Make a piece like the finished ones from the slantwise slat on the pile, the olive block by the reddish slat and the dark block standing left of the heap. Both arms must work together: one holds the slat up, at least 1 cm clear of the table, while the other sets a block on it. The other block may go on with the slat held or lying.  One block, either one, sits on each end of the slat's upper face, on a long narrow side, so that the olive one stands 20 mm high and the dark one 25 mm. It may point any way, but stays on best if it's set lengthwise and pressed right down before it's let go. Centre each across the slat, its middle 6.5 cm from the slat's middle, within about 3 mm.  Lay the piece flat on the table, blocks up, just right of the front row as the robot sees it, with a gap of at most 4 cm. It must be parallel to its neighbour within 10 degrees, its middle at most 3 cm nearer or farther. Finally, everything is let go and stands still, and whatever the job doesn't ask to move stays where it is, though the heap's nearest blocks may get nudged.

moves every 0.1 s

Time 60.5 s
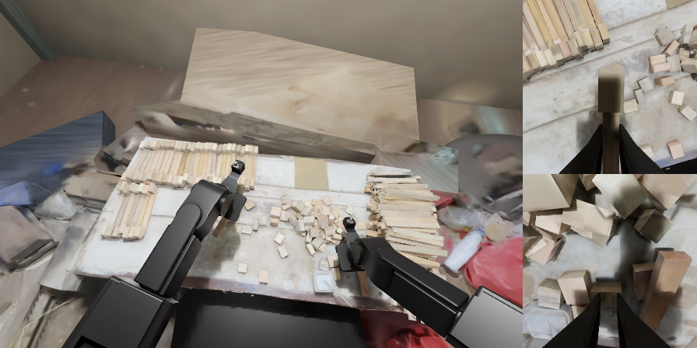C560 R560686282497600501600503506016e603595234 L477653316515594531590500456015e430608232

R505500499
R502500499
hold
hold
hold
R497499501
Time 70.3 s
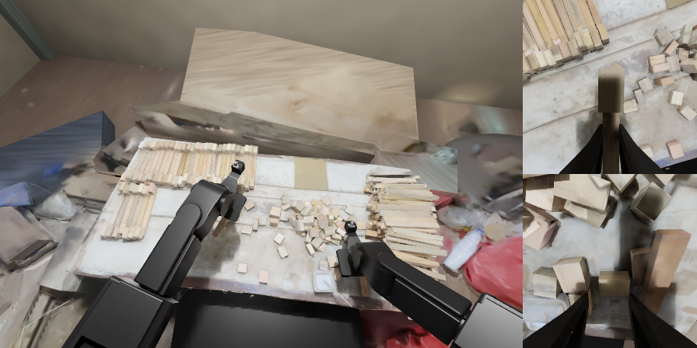C560 R560685279499600500600501505040e603595232 L477653316515594531590500456015e430608232

R502500501
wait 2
R501502500
R501504500
R501506500
R501507500
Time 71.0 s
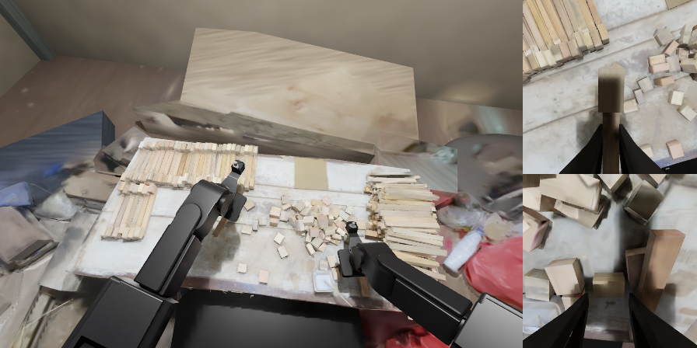C560 R562686279500600501600500504040e604595232 L477653316515594531590500456015e430608232

R499507499
R498507500
R497505501
R495503501
R493501502
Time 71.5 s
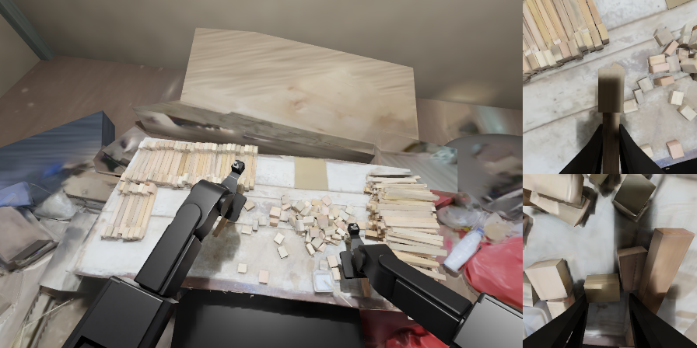C560 R564688278502600500600498504040e604595232 L477653316515594531590500456015e430608232

R492500502
R492500502
R493500502
R496500502
R499500502
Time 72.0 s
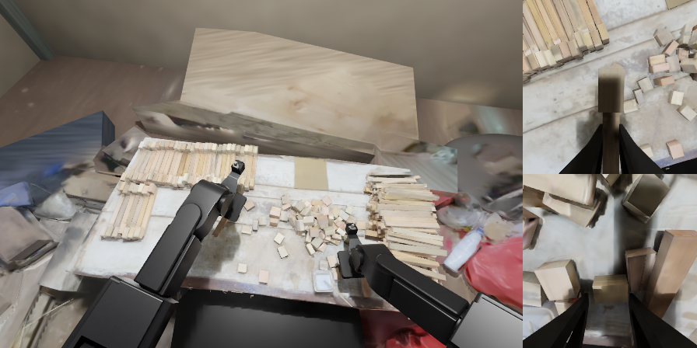C560 R562688279501600500600499504040e603596232 L477653316515594531590500456015e430608232

hold
hold
hold
hold
R500500501500499500486
R500500500500499500486
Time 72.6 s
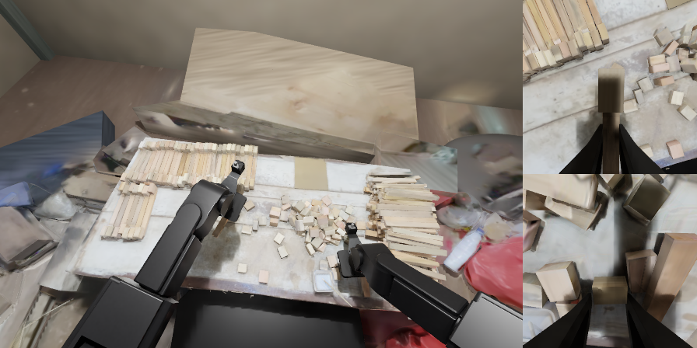C560 R562688279500600500600500505031e603596232 L477653316515594531590500456015e430608232

R500500500500500500492
hold
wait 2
R501500495500500500507
R501500491
R502500489
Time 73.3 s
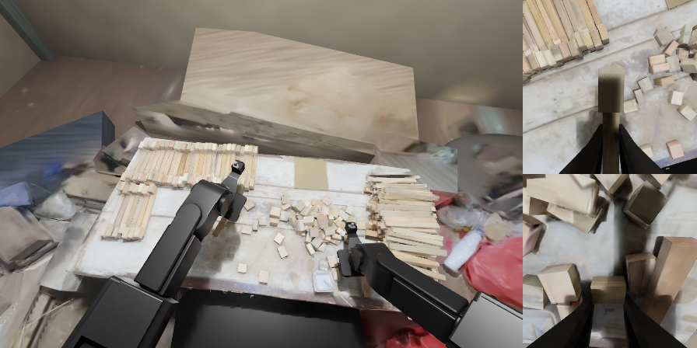C560 R562688279500600501600500505029e603596232 L477653316515594531590500456015e430608232

R502500489
R503500488
R503500488
R505500485
R507500486
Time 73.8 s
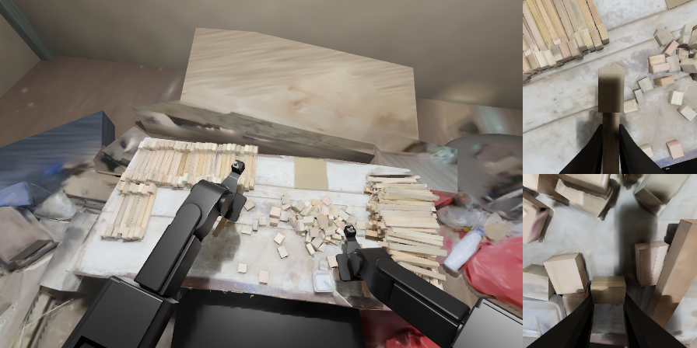C560 R560688276499600502600501505029e603596230 L477653316515594531590500456015e430608232

R508500489
R508500492
R508500493
R508500493
R506500495
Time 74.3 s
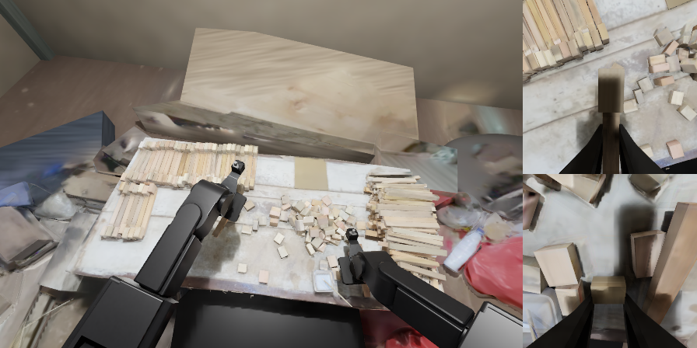C560 R562688275499600501600501505029e604595229 L477653316515594531590500456015e430608232

R503499497
hold
hold
hold
hold
hold
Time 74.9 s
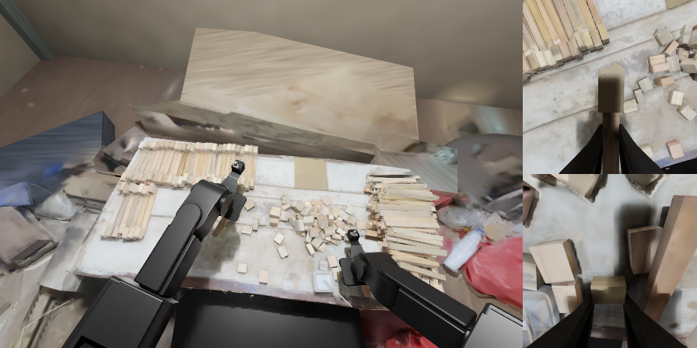C560 R562688274500600501600500505029e604595229 L477653316515594531590500456015e430608232

R500500501500500500514
R500500501500500500510
R500500501500500500506
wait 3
R498500503
R496500504
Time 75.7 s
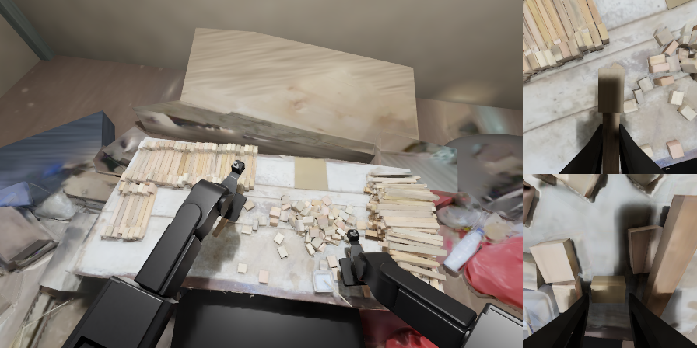C560 R562688274500600500600500505039e604595229 L477653316515594531590500456015e430608232

R496501506
R494501509
R496501509
R495501510
R494502510
